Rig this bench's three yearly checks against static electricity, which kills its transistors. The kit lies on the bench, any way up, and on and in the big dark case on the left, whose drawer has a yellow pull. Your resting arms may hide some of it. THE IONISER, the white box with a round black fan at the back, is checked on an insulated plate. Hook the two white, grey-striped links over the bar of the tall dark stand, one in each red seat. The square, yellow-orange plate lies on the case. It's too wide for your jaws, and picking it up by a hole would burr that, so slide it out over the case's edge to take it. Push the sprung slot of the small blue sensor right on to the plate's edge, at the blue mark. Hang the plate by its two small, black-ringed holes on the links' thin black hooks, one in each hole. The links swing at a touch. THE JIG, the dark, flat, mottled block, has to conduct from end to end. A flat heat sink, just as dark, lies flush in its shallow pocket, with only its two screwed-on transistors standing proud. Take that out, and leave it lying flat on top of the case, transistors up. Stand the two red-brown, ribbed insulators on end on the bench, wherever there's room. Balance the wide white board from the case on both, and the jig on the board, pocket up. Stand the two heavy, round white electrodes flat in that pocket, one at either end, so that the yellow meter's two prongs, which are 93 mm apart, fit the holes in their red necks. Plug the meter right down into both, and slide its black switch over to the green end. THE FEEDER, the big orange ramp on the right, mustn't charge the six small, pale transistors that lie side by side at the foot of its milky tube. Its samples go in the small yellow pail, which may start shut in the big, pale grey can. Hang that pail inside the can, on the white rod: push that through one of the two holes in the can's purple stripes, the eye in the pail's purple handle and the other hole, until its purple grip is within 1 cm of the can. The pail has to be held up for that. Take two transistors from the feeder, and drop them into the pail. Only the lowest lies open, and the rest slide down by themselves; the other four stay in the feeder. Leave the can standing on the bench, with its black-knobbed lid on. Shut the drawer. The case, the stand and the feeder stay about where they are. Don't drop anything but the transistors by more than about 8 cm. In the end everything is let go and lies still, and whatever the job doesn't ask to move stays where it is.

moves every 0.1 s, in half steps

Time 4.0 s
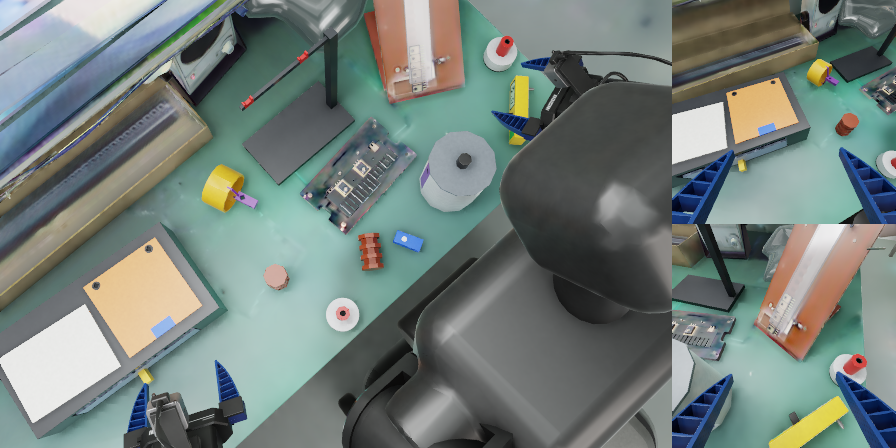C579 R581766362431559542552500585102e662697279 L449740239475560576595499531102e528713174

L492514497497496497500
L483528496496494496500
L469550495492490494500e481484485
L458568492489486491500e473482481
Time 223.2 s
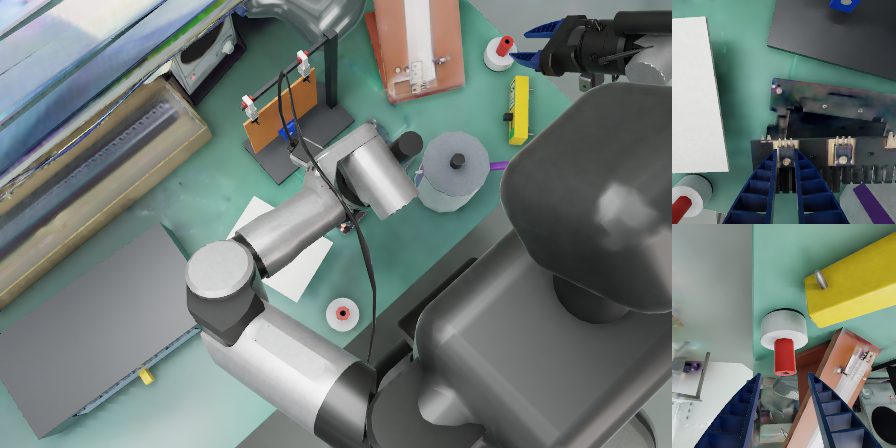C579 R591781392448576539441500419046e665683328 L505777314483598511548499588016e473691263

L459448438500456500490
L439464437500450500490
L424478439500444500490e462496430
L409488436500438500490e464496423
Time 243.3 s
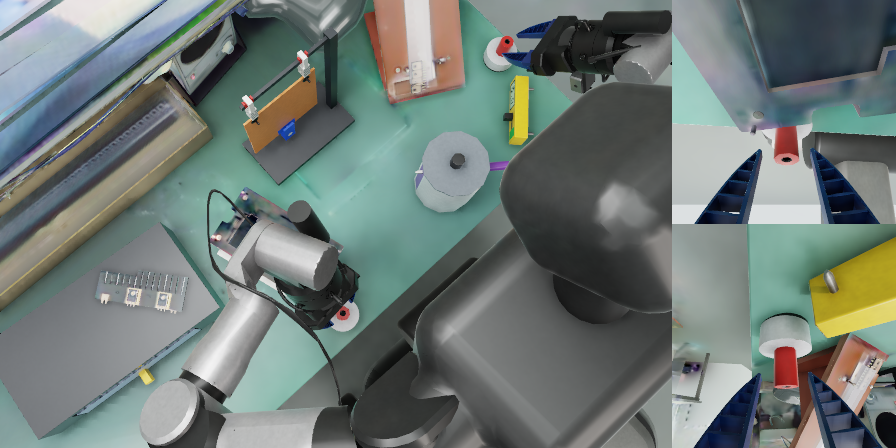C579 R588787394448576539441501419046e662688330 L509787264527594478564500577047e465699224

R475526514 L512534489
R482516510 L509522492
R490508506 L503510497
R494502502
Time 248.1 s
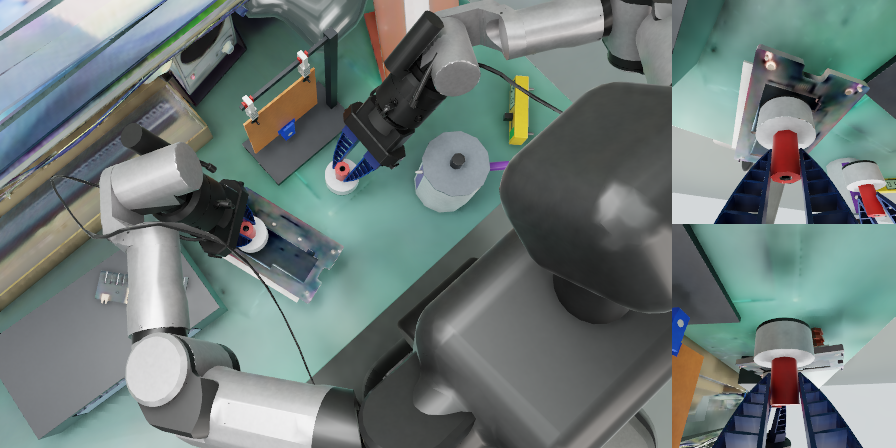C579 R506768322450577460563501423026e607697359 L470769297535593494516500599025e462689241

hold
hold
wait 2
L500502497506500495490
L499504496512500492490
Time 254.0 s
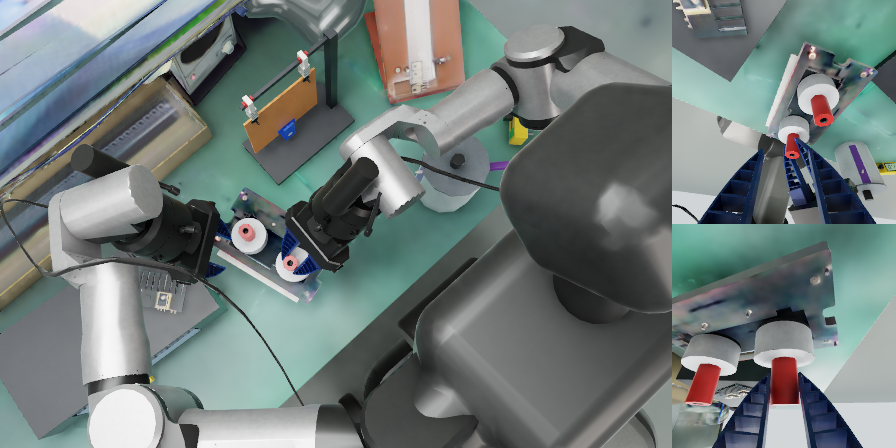C579 R485770282455583467564504423026e576708341 L462751285535593495516499599044e457676229

R496498498
R499498501497500503490
R500500506491500505490
R505502509487502506490
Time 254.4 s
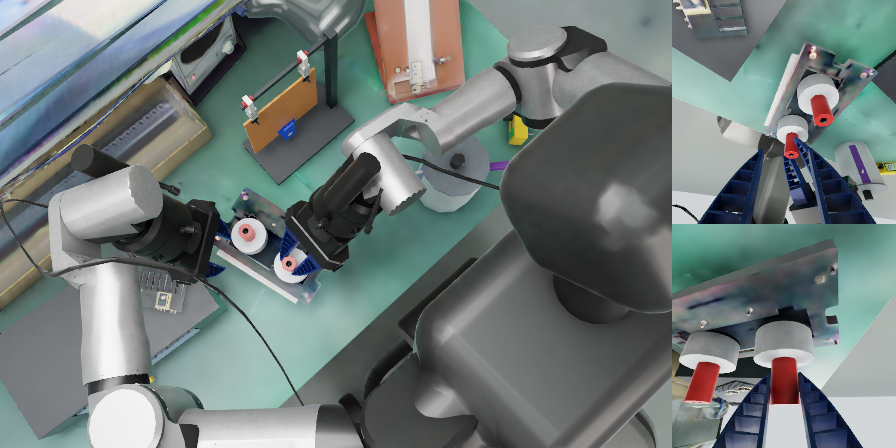C579 R485770282453580463564503423026e577708342 L462751285535593495516499599044e457676229

R506504510487502506490
R505504509491500505490
R501504510
R499502508
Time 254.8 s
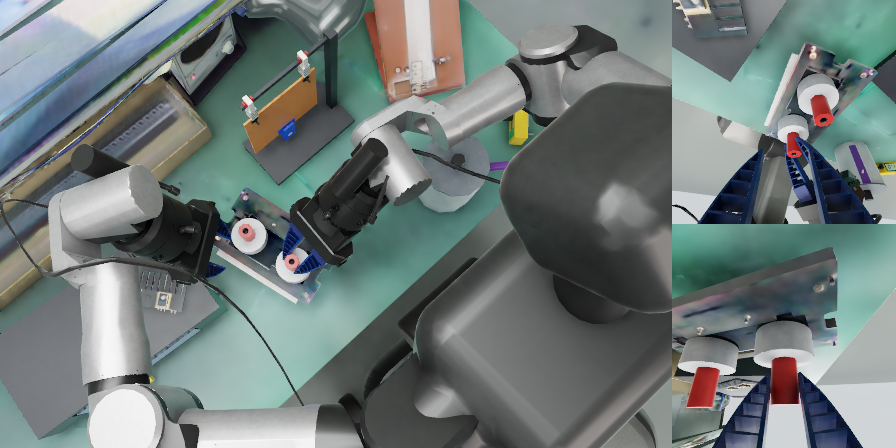C579 R485771283451577459564500423026e581709343 L462751285535593495516499599044e457676229

R501502507
R501502507
R501502507
R501502507
R501502507
R501502507
R500502506
R500502506
R500500503
R500500503
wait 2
R500500503500500500519
R500500503500500500519
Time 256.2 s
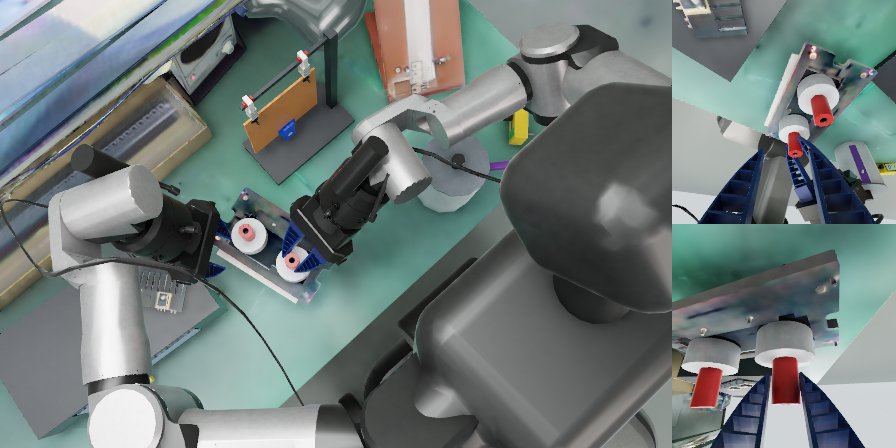C579 R485771284450577459563500423035e581709343 L462751285535593495516499599044e457676229

R500502500500500500516
R503502495
R503502495
R503502495
R502500496
R506484500
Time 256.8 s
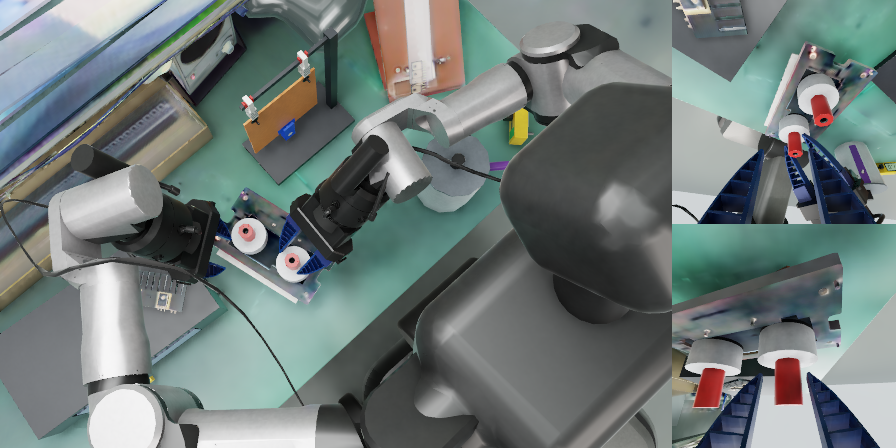C579 R486771284450577459564500423044e582709344 L462751285535593495516499599044e457676229

R512468505
R523448520
R529434527501496499500
R547440536502486496500
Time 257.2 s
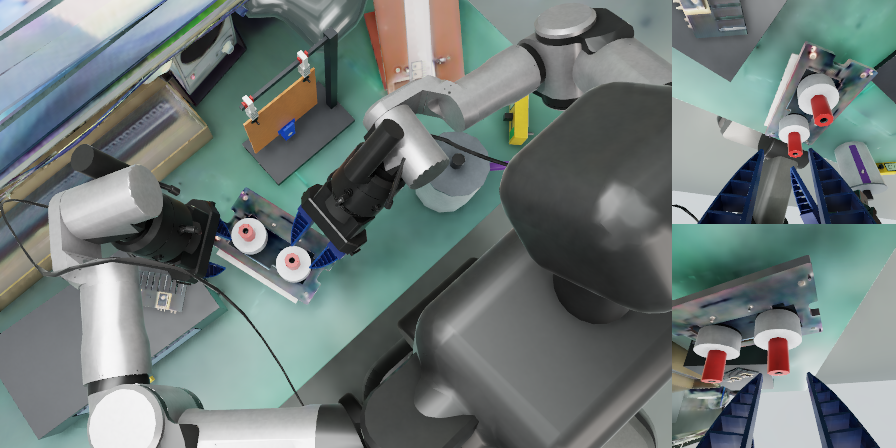C579 R492761286453577457566498425044e586705349 L462751285535593495516499599044e457676229

R561450542503478495500
R580456555503474492500
R593452557504470489500e550450544
R598456566507472486500e550454536
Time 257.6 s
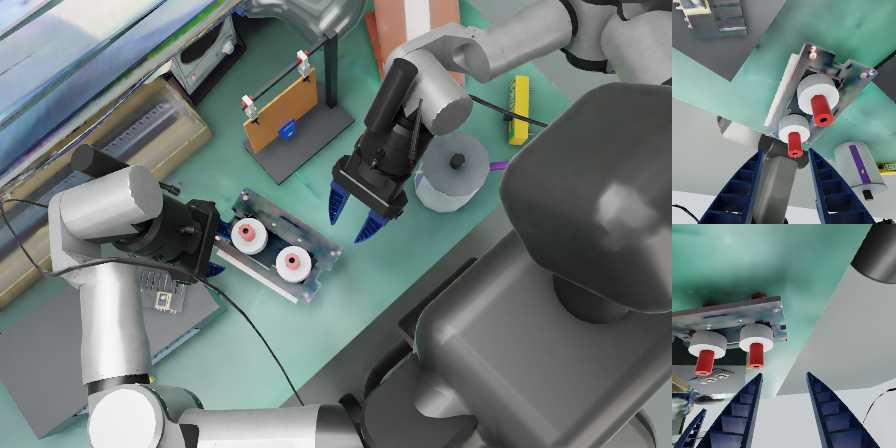C579 R511752295470581449580493441044e594695359 L462751285535593495516499599044e457676229

R599460564507472486500
R601474569508476485500
R599482573511480485500
R600494574514484482500
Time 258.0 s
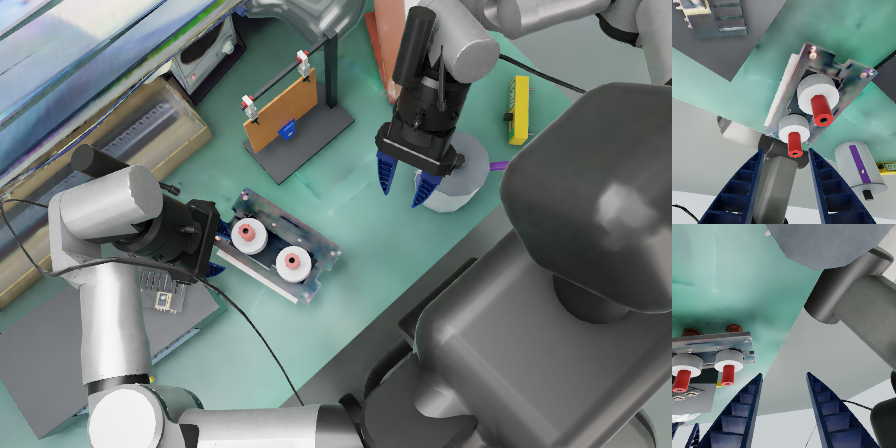C579 R533748308489586450588485455044e604686364 L462751285535593495516499599044e457676229

R600500574515488481500
R600506574515488481500e548476506
R602512576517490480500e547482501
R603516572516492478500
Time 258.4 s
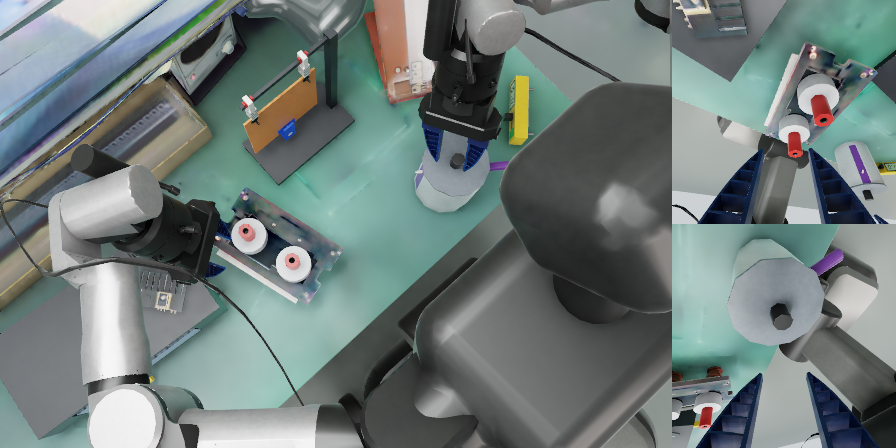C579 R554749323506591460589477461044e614680365 L462751285535593495516499599044e457676229

R605516573516490478500
R603522577521484481500
R601528581526480485500
R594532580533474489500
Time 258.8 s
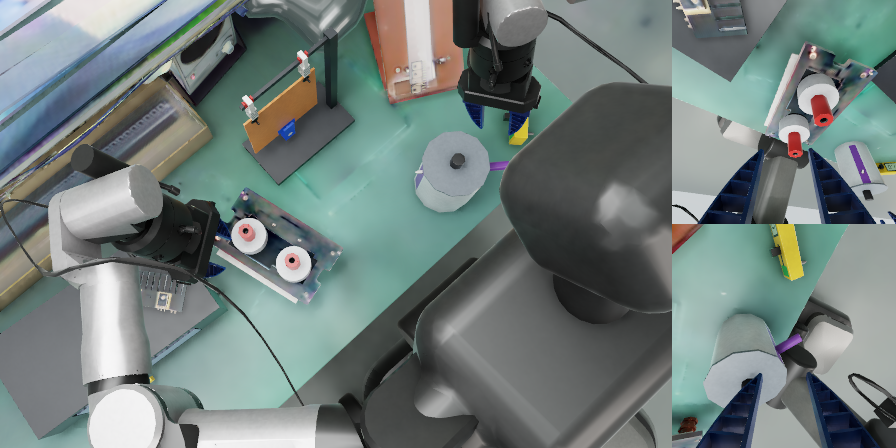C579 R573754340520596479591474469044e623674365 L462751285535593495516499599044e457676229

R589536579537468494500
R576542561538468498500
R564548548538470501500
R547546520528478502500
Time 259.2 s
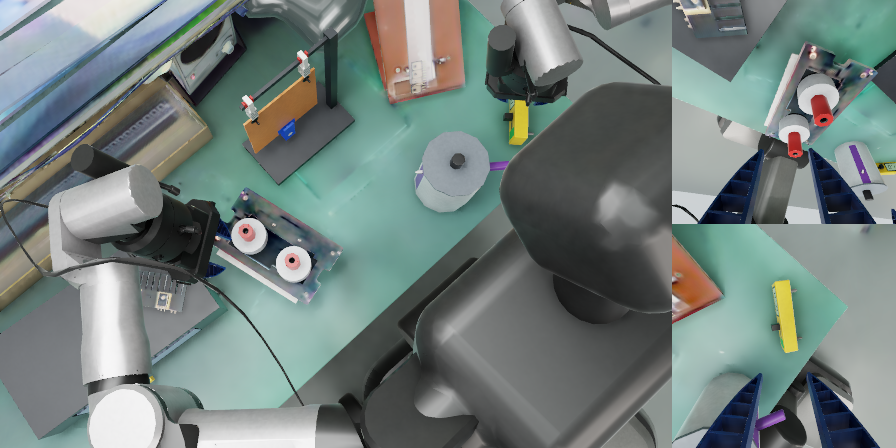C579 R586763354521597512597482483044e630671363 L462751285535593495516499599044e457676229

R534540499520488501500
R524538494518490503500
R523538493518490503500
R522542486518492503500
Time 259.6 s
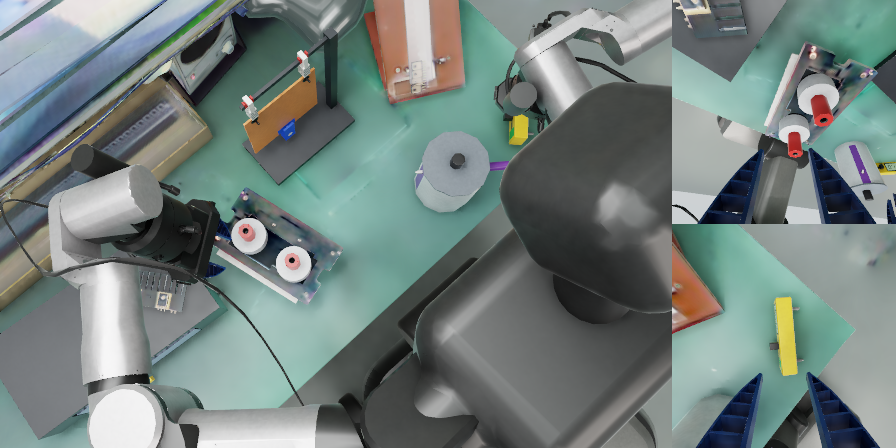C579 R590771356515594530598488488044e633677361 L462751285535593495516499599044e457676229

R520546480520494504500
R519550473520494504500
R519550473518494503500
R519556470521494506500
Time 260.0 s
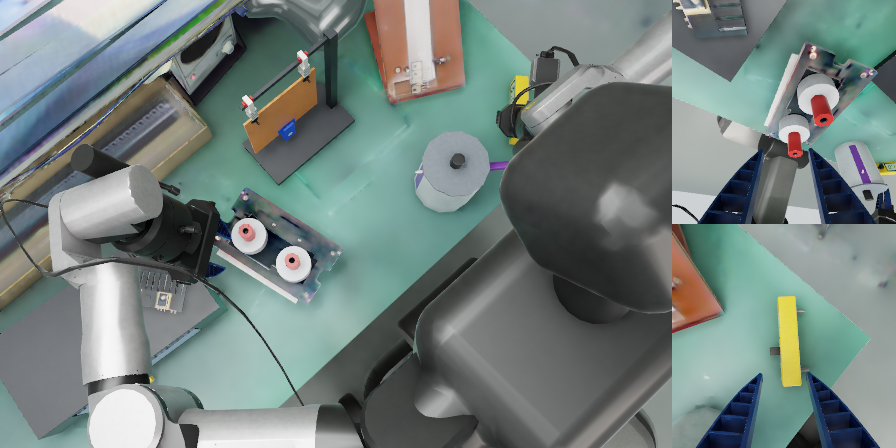C579 R591780354508588547599496491044e633689356 L462751285535593495516499599044e457676229

R520562472525494507500
R523554469518496503500
R519540476511498501500
R509520489
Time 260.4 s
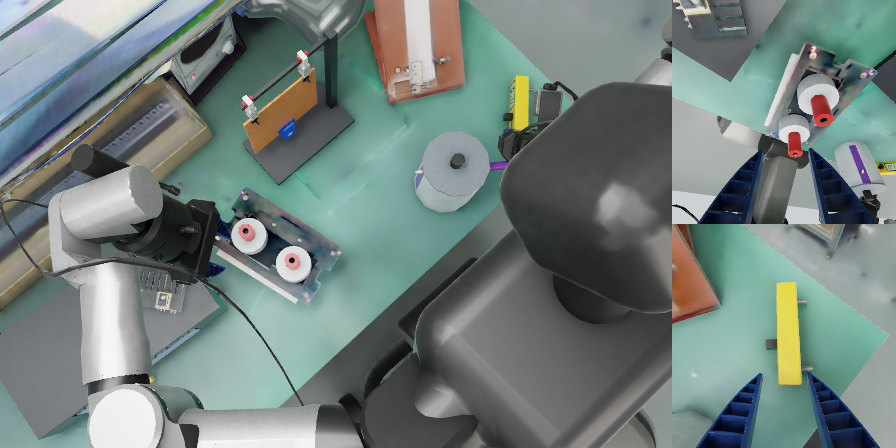C579 R593789350503582558600501493044e633700350 L462751285535593495516499599044e457676229

R509508495
R506500500
R506500500
R506500500
R506500500
hold
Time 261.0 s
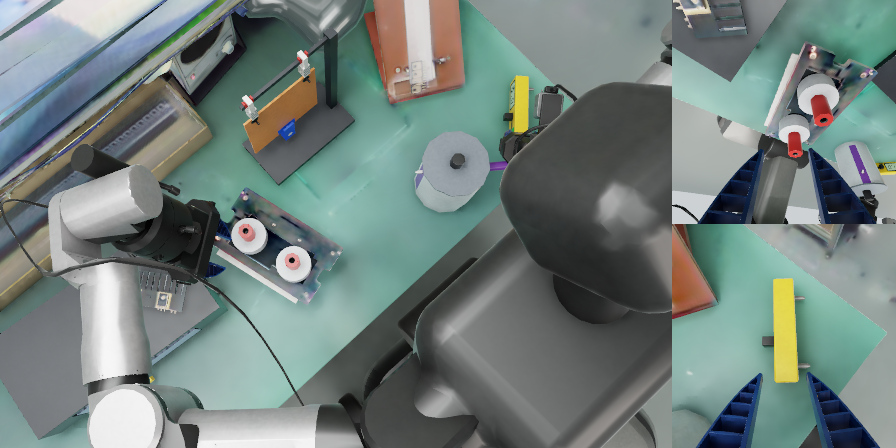C579 R594789349504582558600500493044e633701349 L462751285535593495516499599044e457676229

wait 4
R501514510
R500528521
R504538531501498499500
R502540536
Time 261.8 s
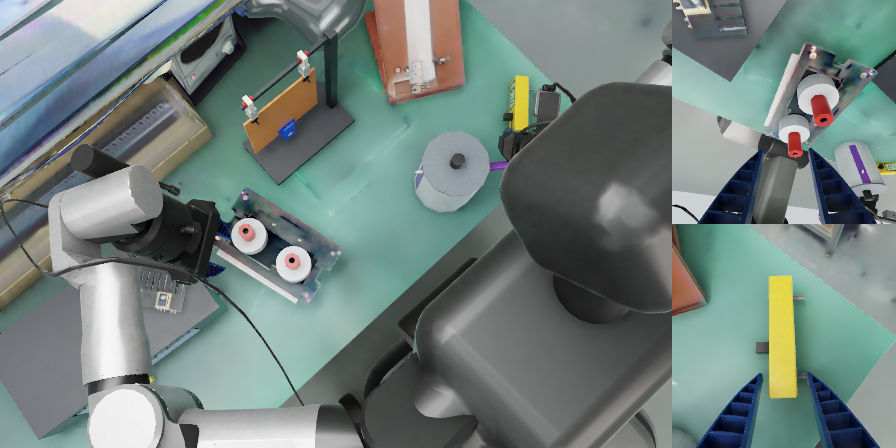C579 R595795353504582557600499494044e633701349 L462751285535593495516499599044e457676229

R500530530
R496522522
R491510514
R490502506
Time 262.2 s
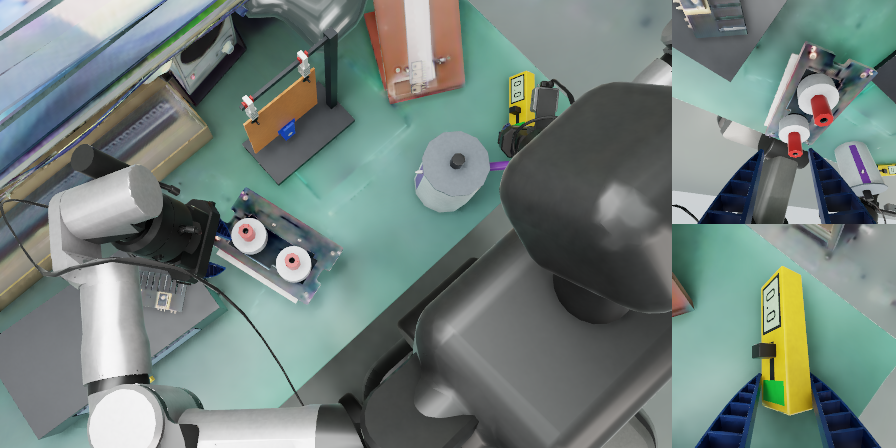C579 R596799356505581558600499494045e633701349 L462751285535593495516499599044e457676229

R489500502500498503460
R489500502500498503460
R490500504499500501460
R494500502500500500460
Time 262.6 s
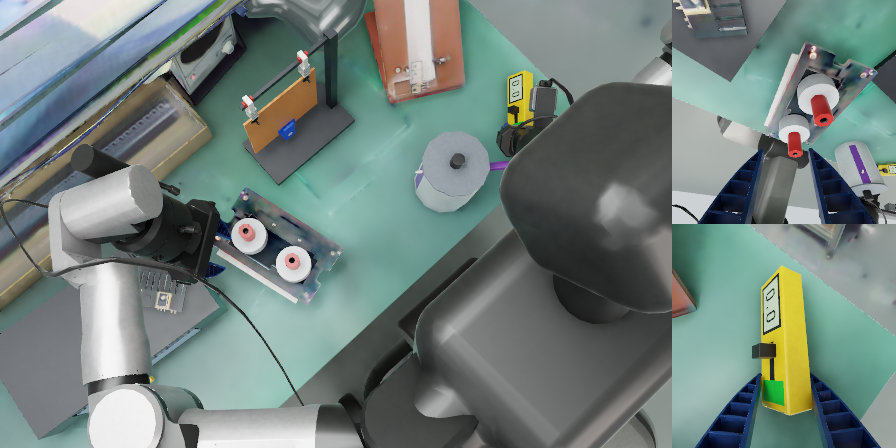C579 R595799356504582558600499494044e633701349 L462751285535593495516499599044e457676229

R496500501501500501460e506502495
R496500501
R503500497
R503500497
